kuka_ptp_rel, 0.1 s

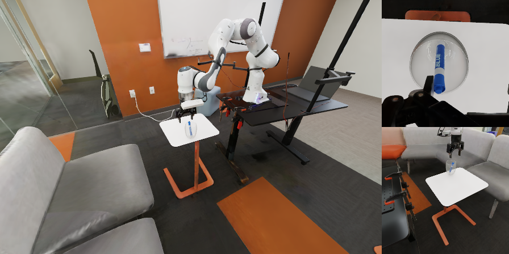R joints 7 42 7 -100 -8 141 100, 645 149 154, -1 0 -100, 99 13 -1, 86. Camera 884 961 691, -26 -78 -57, -95 32 0

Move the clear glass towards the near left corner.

PTP_REL {A1 0.09, A2 0.55, A3 -0.05, A4 0.29, A5 -0.07, A6 0.24, A7 0.09}
GRIP(57.9)
